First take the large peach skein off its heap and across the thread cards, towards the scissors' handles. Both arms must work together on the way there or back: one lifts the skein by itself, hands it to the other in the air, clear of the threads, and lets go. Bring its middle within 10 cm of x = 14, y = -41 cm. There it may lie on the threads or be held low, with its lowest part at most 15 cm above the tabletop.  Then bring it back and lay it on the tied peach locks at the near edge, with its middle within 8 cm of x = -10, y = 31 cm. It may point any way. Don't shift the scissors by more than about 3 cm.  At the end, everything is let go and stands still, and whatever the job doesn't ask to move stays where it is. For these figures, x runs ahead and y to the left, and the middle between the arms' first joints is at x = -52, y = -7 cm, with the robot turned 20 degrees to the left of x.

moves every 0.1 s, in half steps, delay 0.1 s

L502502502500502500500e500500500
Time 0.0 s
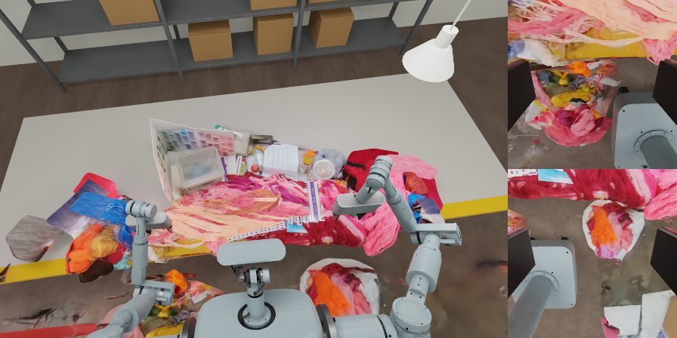C561 R584767337500600500600500509088e641749315 L388813339503600502600497507088e387792272

R500498504 L507502513502508500500e502498502
R500498504 L514506521504518498500e504498504
L521512530506526497500e506498505
L527518537506532497500e506498505
L532520541508536497500e507498507
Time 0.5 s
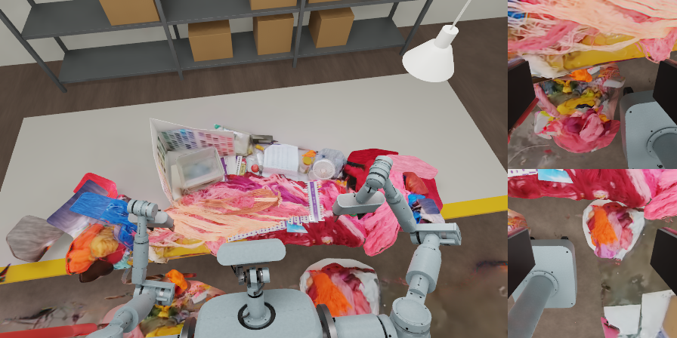C561 R584767337500600500600500509088e641749315 L393816346506600505599495484088e388792272

L538522546510542497500e509498507
L542526548510546497500e509498507
L546528550510548497500e509498509
L550528551512550497500e509498507
L554528549514552495500e512498505
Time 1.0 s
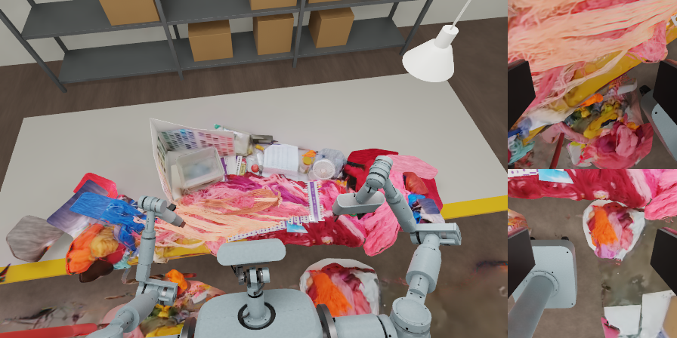C561 R584767337500600500600500509088e641749315 L404824357513599510583495444088e390792273

L554528547516550497500e512498505
L552528545516550497500e512498505
L552528543516548497500e511498507
L551526541516544499500e509498507
L549524536516542499500e509496507
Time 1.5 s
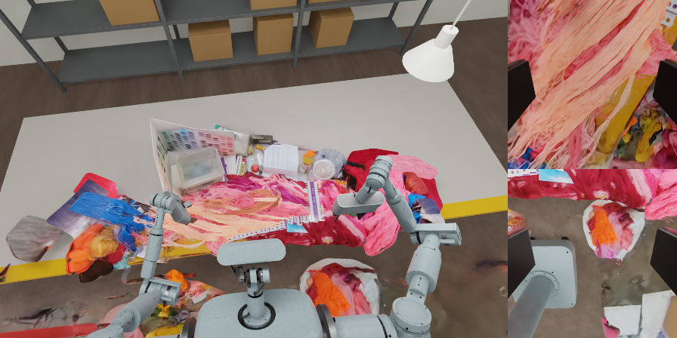C561 R584767337500600500600500509088e641749315 L418832368522596517547504412088e393792274

L543522534516538499500e508498505
L538520529514534501500e508498505
L534516523512530501500e508498505
L528510521512522501500e506498503
L521506516510516501500e504500502
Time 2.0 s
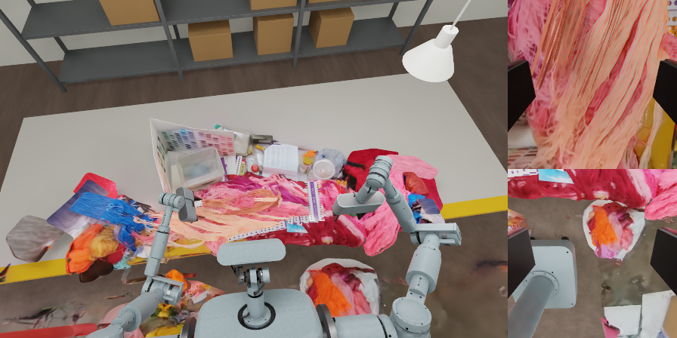C561 R584767337500600500600500509088e641749315 L427838375529593521518516403088e395792275

L511504509504510500500e502498504
L503500506e502498504
L501496506
L502496504
L502496504
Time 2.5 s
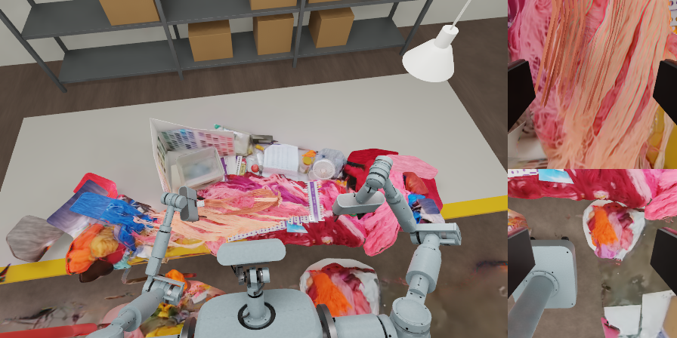C561 R584767337500600500600500509088e641749315 L429839375530593521513518402088e395792276

L501496506
L502498504
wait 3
L506508505502498500500
L513518509504498502500
L517520510504500504500
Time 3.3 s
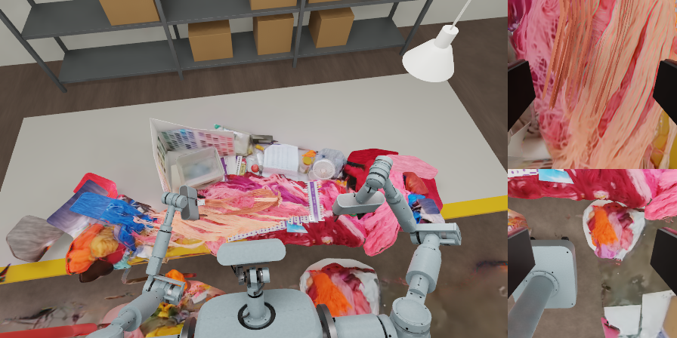C561 R584767337500600501600500509088e641749315 L430839377529593524514520403088e396792276

L517522508504500504500
L513518507
L512520505
L509524507502500500500
L507524507e492502497
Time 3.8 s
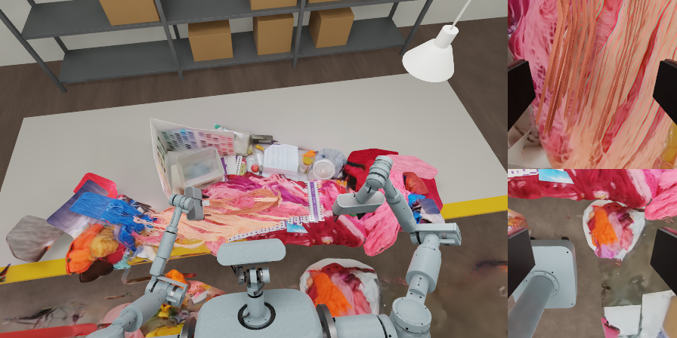C561 R584767337500600501600500509088e641749315 L434845380527593526514523404088e398792275

L507526507502500502500e492500501
L505526507
L507526507
L505526507
L503526506
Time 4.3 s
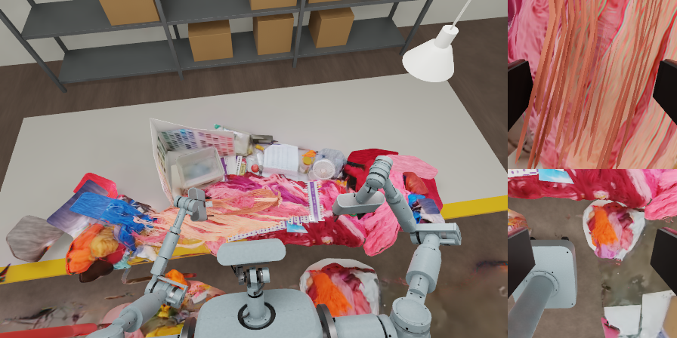C561 R584767337500600501600500509088e641749315 L436853381526593526514523404088e398792275

L505526507
L506526505
L502514502
hold
hold
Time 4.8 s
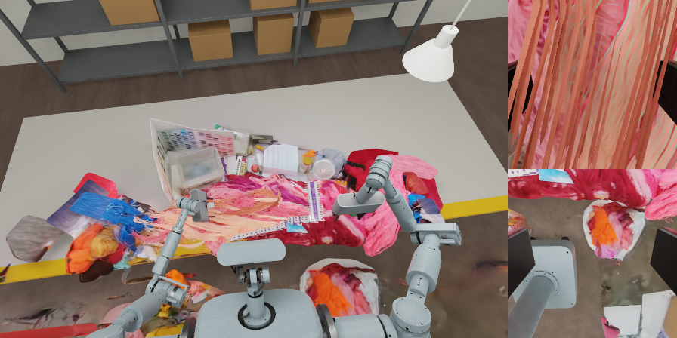C561 R584767337500600501600500509088e641749315 L436857382526593526514523404088e399792276

L500500500500500500460
L500500500500500500460
L500500500500500500460
L500500500500500500460
L500500500500500500460
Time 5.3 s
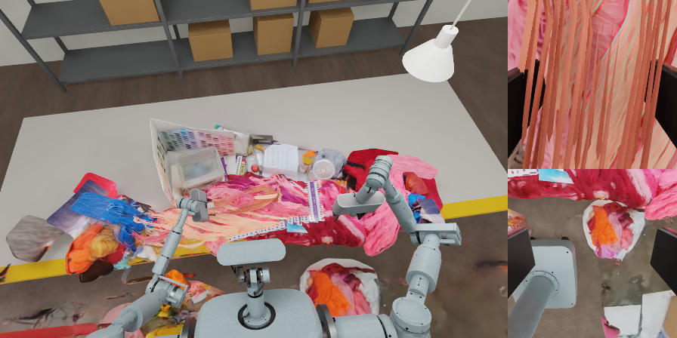C561 R584767337500600501600500509088e641749315 L436858382526593526514523404070e399792276

L500500500500500500460
L502472500
L500444500
L513426489502494500490e496504496
L524418474504488498490e508512483
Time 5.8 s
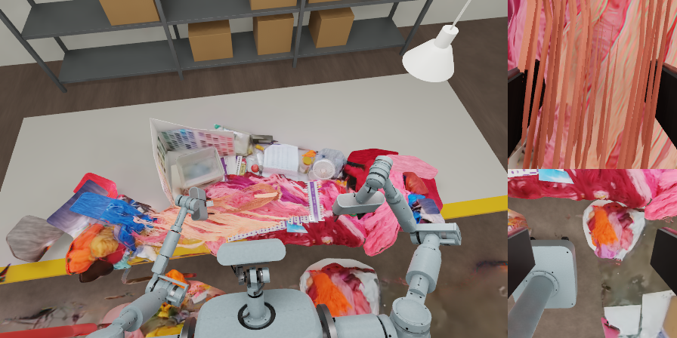C561 R584767337500600501600500509088e641749315 L437847382525593527516524404070e400792275

L536424461504482498490
L542432452504478496490
L547434448504480496490
L545438448504480496490e520514474
L538448459504484496490e505508484
